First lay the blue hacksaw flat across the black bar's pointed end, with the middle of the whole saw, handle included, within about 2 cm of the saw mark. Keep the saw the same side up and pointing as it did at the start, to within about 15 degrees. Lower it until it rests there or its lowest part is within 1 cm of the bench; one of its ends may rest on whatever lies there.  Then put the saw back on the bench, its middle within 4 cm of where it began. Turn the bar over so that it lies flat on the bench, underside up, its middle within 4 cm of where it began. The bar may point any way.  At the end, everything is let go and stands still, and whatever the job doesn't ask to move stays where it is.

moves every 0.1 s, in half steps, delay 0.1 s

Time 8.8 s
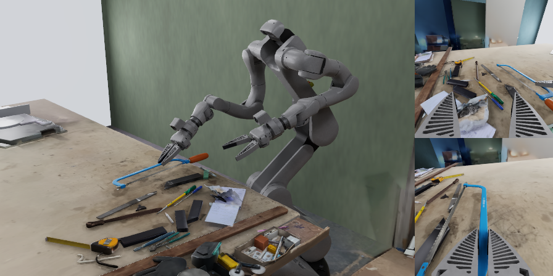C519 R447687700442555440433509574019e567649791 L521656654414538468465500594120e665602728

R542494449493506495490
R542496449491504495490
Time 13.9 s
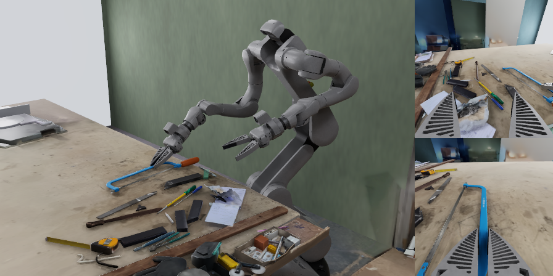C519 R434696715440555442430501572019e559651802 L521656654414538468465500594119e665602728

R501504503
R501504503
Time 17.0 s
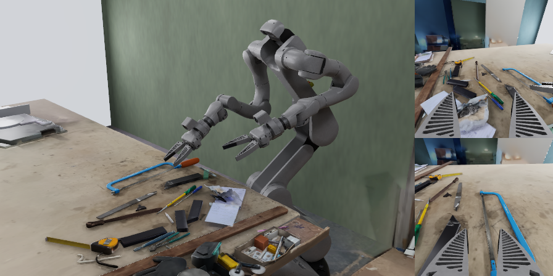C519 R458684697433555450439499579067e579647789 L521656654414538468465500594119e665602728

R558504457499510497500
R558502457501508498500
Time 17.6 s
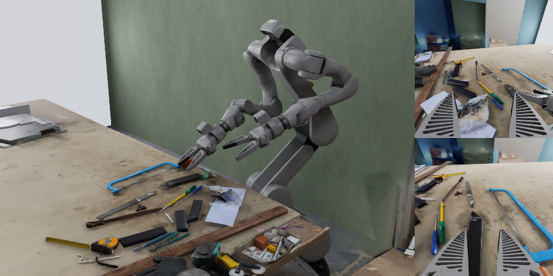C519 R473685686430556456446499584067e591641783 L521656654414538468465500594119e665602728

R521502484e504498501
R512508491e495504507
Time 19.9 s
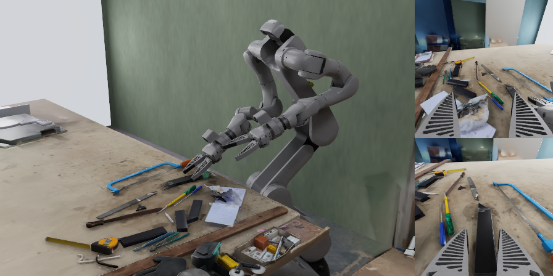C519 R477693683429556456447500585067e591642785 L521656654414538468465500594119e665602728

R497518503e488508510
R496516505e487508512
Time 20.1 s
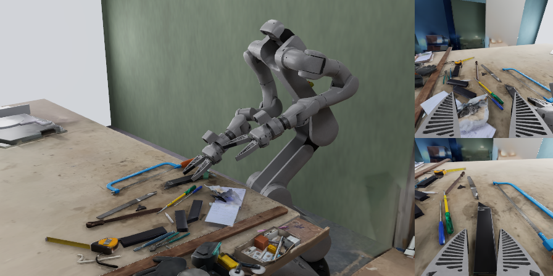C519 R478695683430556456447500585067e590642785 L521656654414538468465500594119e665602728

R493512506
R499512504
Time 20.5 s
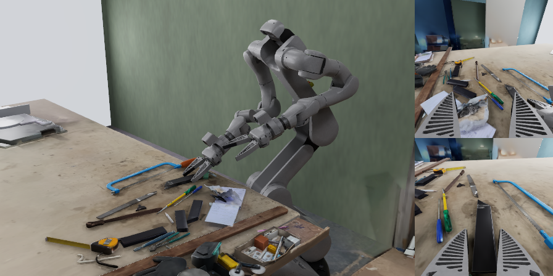C519 R477696683429556456447500585067e589643786 L521656654414538468465500594119e665602728

R499506504
R497504503
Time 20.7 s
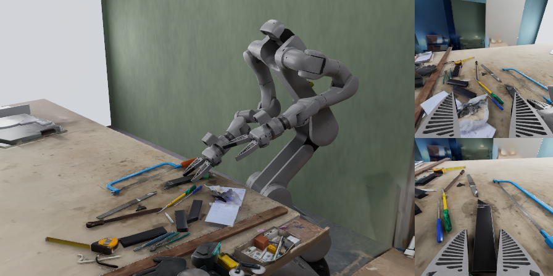C519 R477697683429556456447500585067e589643786 L521656654414538468465500594119e665602728

R497504503
R499504504
R499502504
R497502503
hold
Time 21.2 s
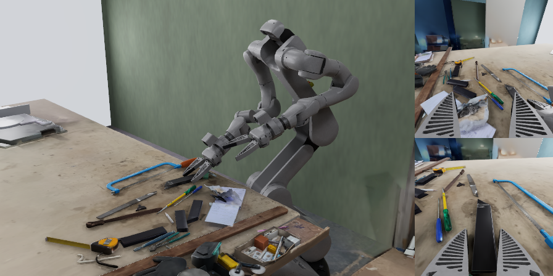C519 R477697683429556457447499585067e589643786 L521656654414538468465500594119e665602728

hold
hold
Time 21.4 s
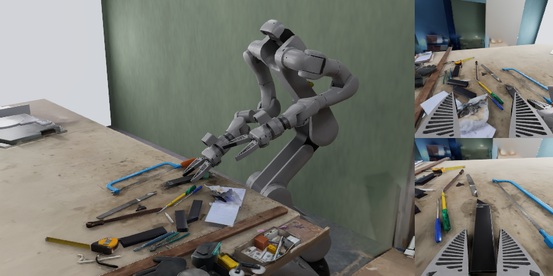C519 R477697683429556457447499585067e589643786 L521656654414538468465500594119e665602728

hold
R500500500500498500460 L500500500500500500460
R500500500500498500460 L500500500500500500460
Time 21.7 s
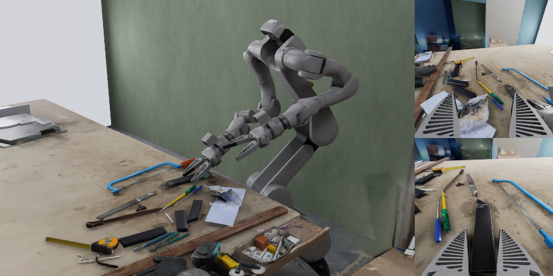C519 R477697683429556456447499585047e589643786 L521656654414538468465500594098e665602728

R500500500500500500460 L500500500500500500478
R503500499500500500460
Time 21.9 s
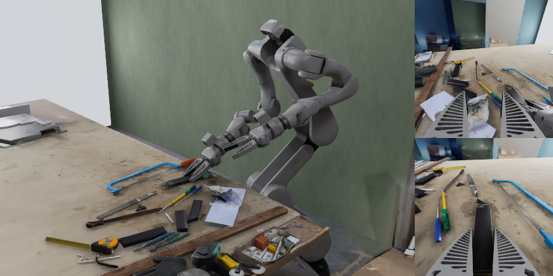C519 R477697683429556456447499585044e589643787 L521656654414538468465500594075e665602728

R503500499500500500460
R500500500500500500460
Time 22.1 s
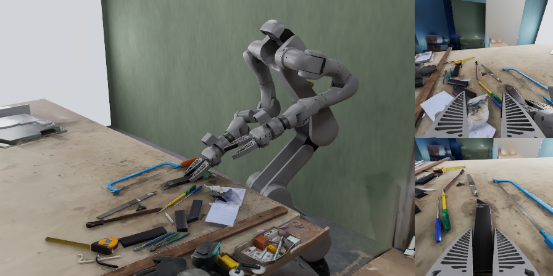C519 R477697683430556456447499585044e589643787 L521656654414538468465500594075e665602728

R499470497498500499490 L491500490508508501500
R497440497494502498490 L479500482519518501500
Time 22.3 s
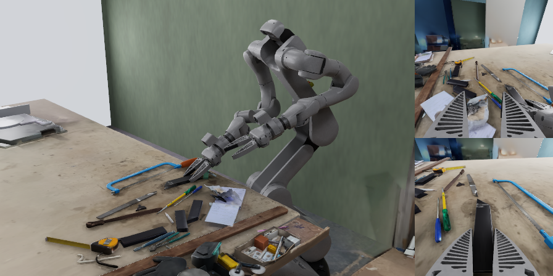C519 R477696684430556456447500585044e589643786 L521657653413540471467498594075e664605726

R496438494492502497490 L474492484518516502500e496566424
R493450491483502489490 L464488482519518505500e489572402
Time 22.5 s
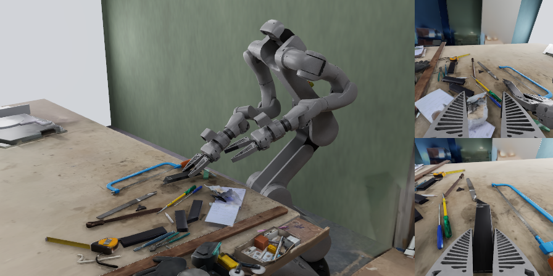C519 R475689683430555456448502585044e589643785 L519657651411541479473491596075e664611719

R486454486470504483490 L463496480525524503500
R476460489466506483490 L453496483530522505500
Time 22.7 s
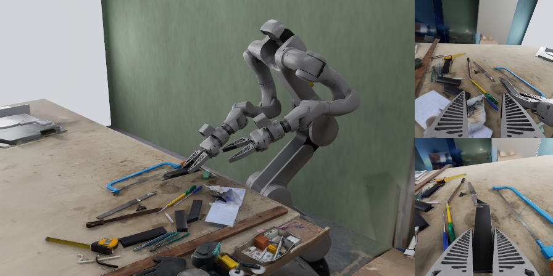C519 R474684682433555451449514585044e590642783 L517657649410542490481482596075e661619709

R479468488466506483490e495500492 L446492484532518505500
R476470489466506481490e490502492 L445492486533514503500
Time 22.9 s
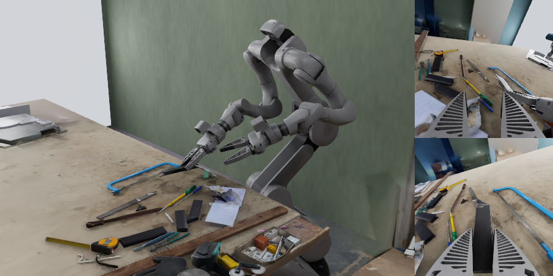C519 R472681680435553445452528583044e589642782 L512657648409541501487470595075e654628699

R474468488468506484490 L442492489535512504500e429554404
R471464485466508483490 L440492495537508505500e429544421
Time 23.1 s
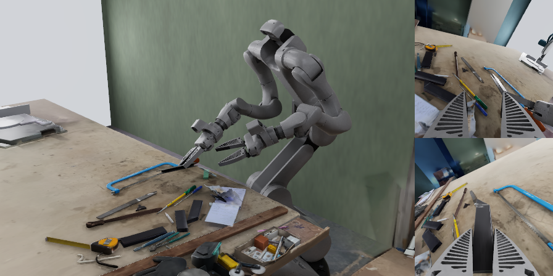C519 R469679679438551440456541580044e588642781 L506656648409539510492457590075e647634689

R475466487466508483490 L441496493535504504500
R477470487466506481490e483504494 L439494499535500504500
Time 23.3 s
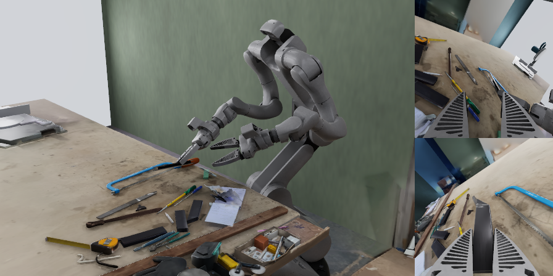C519 R466675678439547436461553575044e588641779 L501657647408537517494446584075e640638683

R477472487466506481490e476510502 L438494505537500505500
R466472494469508485490 L436492511538498506500e449516464
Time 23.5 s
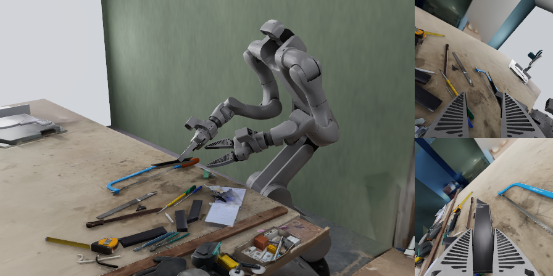C519 R465672676441543431467565568044e586642778 L495656648408533521494436576075e632642680

R469472493468508484490 L437496509539496504500e465506462
R473468488466506483490e481506495 L439502503536494500500
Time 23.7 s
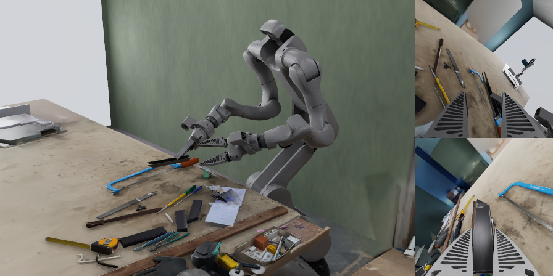C519 R462670676442538428473575561044e584642777 L488656650407528525495425566075e627643677

R473468486466506483490e475510504 L438498505536494500500
R468474495469508485490 L437496515537494503500e448516498
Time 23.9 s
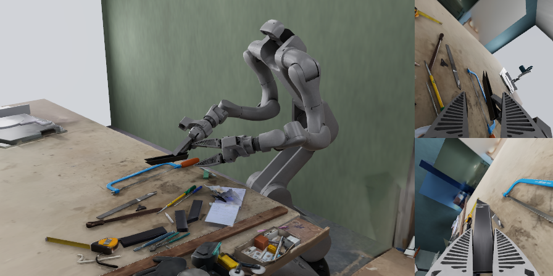C519 R460667674443533424480584551044e583642776 L482655651407525526493417555075e623644676

R469472493468508484490 L438500513537492503500
R471468487466506483490e478506496 L437496509537492503500
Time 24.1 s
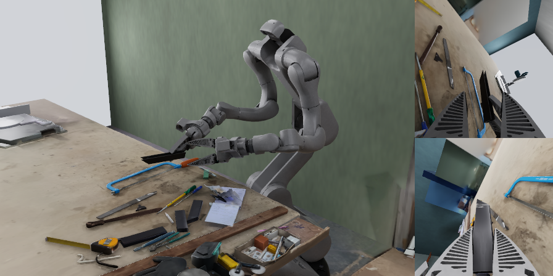C519 R457664673443527422486590542044e581642775 L476656652406521526492411544075e617646677

R473468488466506481490e475510506 L435492515537494503500e461508501
R468476495470506483490 L436494519537494503500e477502492
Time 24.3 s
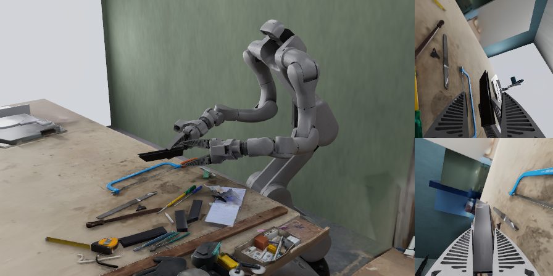C519 R455660671444521420494595529044e579643774 L469654655405515528494405531075e613648678

R468476495470508483490 L441504504539490499500
R472470490469508485490 L437502509536492500500
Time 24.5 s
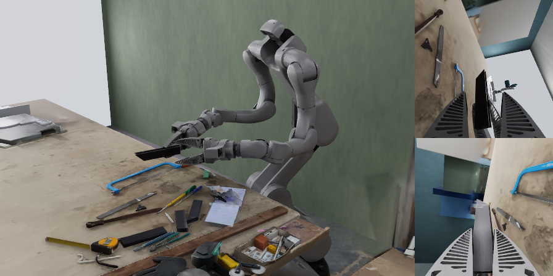C519 R452659671443516419501598519044e577642773 L463655656404512526492402518075e609648678

R474472488469506485490e480508508 L429498514533492502500e470502495
R479480492478504490490e478516526 L445494512523494502500e486498486
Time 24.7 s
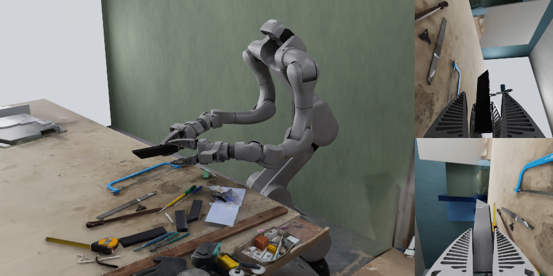C519 R450655670442510419508600506044e576643773 L456654659404508526493400505075e606649678

R490498498 L451508499511496500500
L446506508508498501500
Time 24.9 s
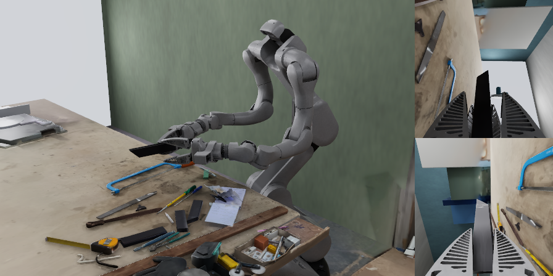C519 R448655670441509419509600504044e574644774 L451655659403507525493400501075e604649677

R501494498e492512529 L445500510506498500500
R501494498e488516534 L455498507506498500500
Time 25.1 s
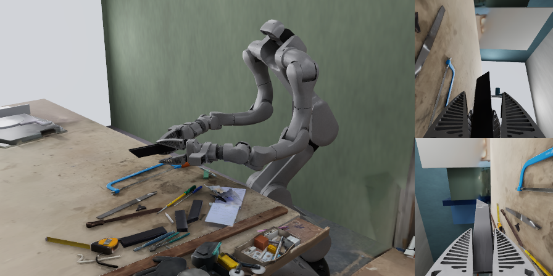C519 R449654669442508419509600503044e573645776 L446655660403506524493400499075e600649677

R497504503 L473500503
L480502503
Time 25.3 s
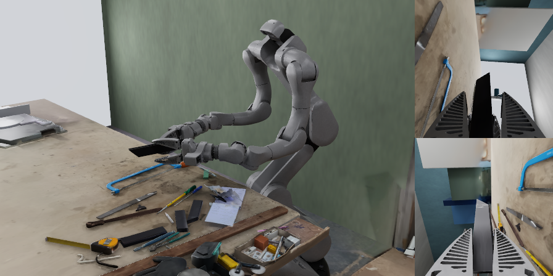C519 R448655670441508419508600504044e573645778 L443655661403506524493400497075e598649677

R503498497 L477502504e489498490
Re489512530 L475500504e489498490
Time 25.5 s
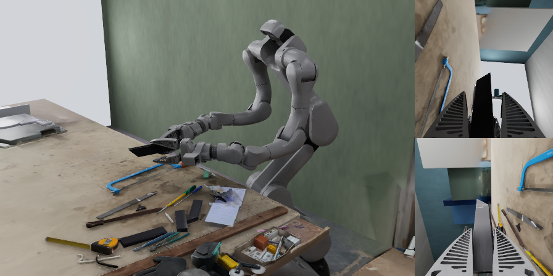C519 R448655669441508419508600504044e573646779 L441655662403506524493400497075e597649677

Re486512533 L482502498
R495504507 L485502499
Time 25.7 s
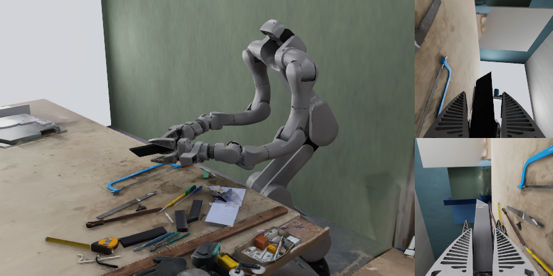C519 R448655670441508419508600504044e572646780 L439655662403506524493400497075e596649676

L487502500
L487502502
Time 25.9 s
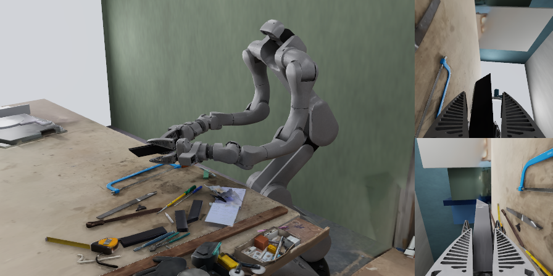C519 R448655670441508419508600504044e571647781 L438656662403506524493400497075e595648676

L487502502
L487500502
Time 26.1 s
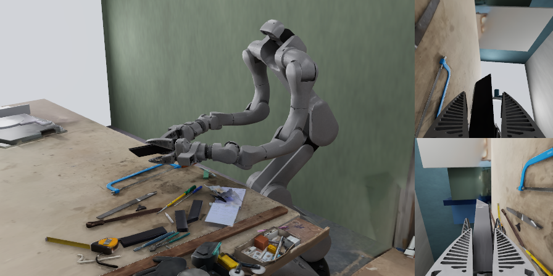C519 R448655670441508419508600504044e571647782 L437656662403506524493400497075e594648676

Re491506518 L489500500
Re492506516 L494500500
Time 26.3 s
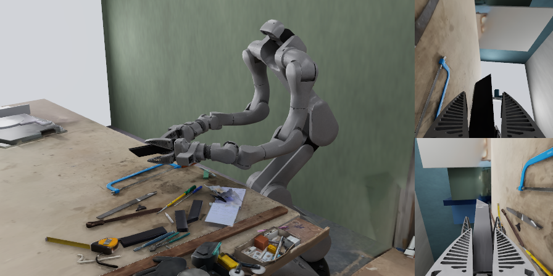C519 R449654669442508419509600503044e571647783 L436656663403506524493400497075e593648676

R497502503
hold
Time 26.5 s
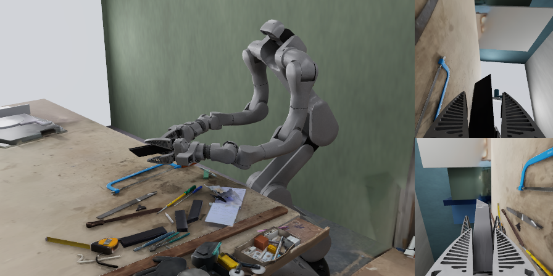C519 R448655669441508419508600504044e570648784 L436656662403506524493400497075e593648675

hold
hold
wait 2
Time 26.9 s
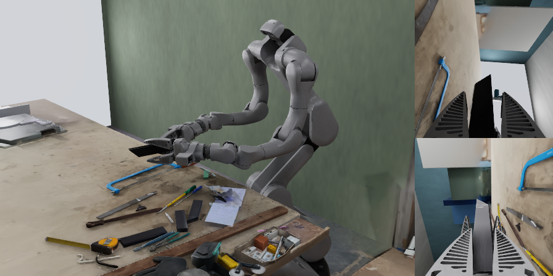C519 R448655670441508419508600504044e570648784 L436656662403506524493400497075e593648676

hold
hold
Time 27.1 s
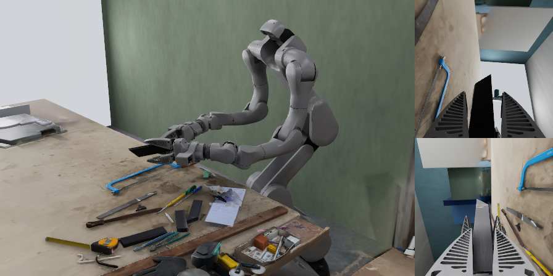C519 R448655670441508419508600504044e570648784 L436656662403506524493400497075e593648676

hold
L500500500500500500460
L500500500500500500460
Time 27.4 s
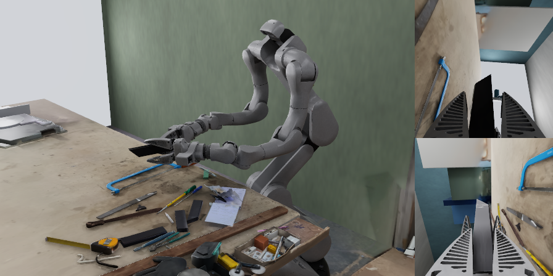C519 R448655670441508419508600504044e570648784 L436656662403506524493400497054e593648676

L500500500500500500460
L500498500500500500460
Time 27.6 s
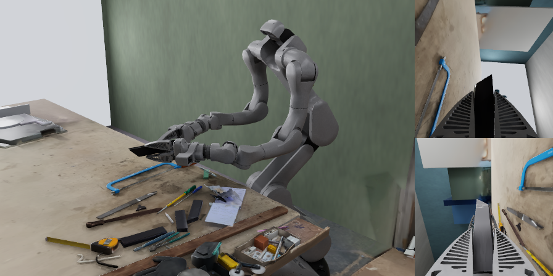C519 R448654670441508419508600504044e570648784 L436656662403506524493400497041e593648676

L500498500500500500460
L500498500500500500460
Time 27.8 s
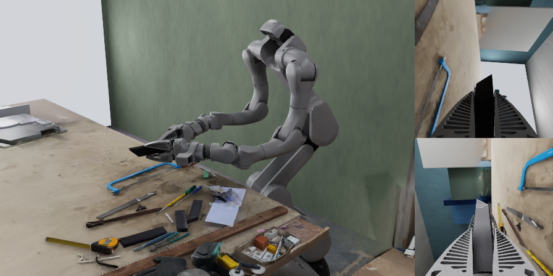C519 R448654670441508419508600504044e570648784 L436656662403506524493400497041e593648676

hold
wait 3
R500500500500500500525
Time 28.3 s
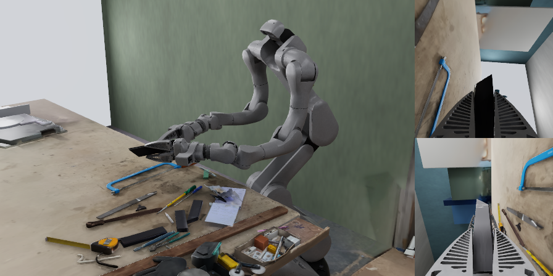C519 R448654670441508419508600504044e570648784 L436656662403507524492400497041e593648676

R500500500500500500525
R500500500500500500522
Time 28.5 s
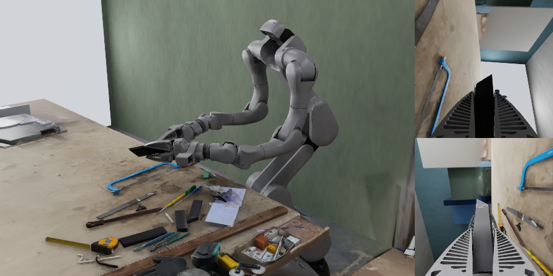C519 R448654670441508419508600504063e570648784 L436656662403507524492400497041e593648676

hold
hold
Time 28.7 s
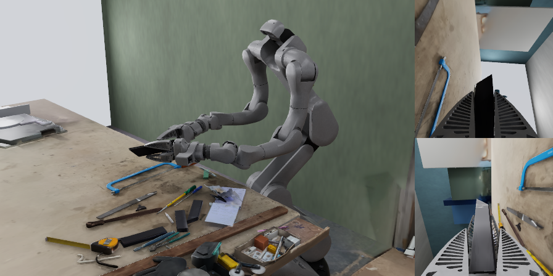C519 R448654670441508419508600504066e570648784 L436656662403507524493400497041e593648676

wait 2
R517498523
R532496546
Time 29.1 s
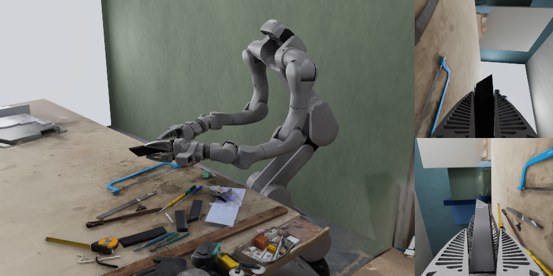C519 R449653671441507419508600503066e572648785 L436656662403507524493400497041e593648676

R537502561504500499500
R533504567508500501500
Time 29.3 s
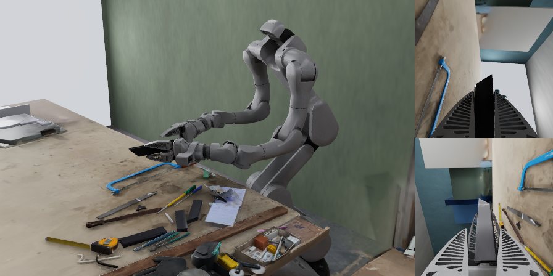C519 R453653676441508419508600504066e575648789 L436656662403507524493400497041e593648676

R521500570513502505500 L511510506484504498490
R509498569518502509500 L519520513469508497490
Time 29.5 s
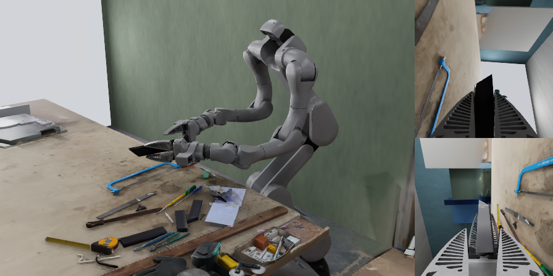C519 R455652683441510420506599508066e579648794 L436656663403507524493400501041e594648675

R496496563522500510500 L526530516463510497490
R488498557522500510500 L530532517461512496490
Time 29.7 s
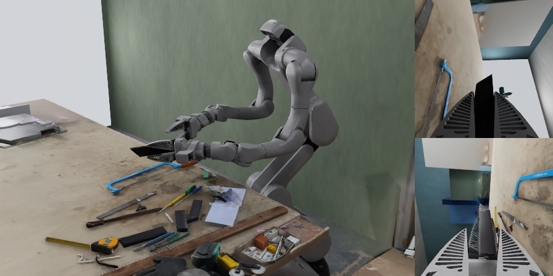C519 R455651689440514421503599516066e579648798 L438658664404511526492401514041e596648672

R485494552521502512500 L530534517462512494490
R485494552523502513500 L528532517462510494490
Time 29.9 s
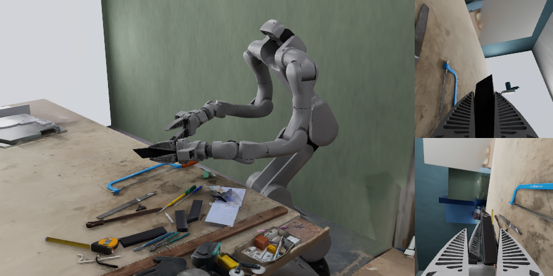C519 R453651694439517423499597523066e578648801 L440661666405516528492404528041e598647670

R483494551523502513500 L528532517463510495490
R483494551523500513500 L529532513463510495490
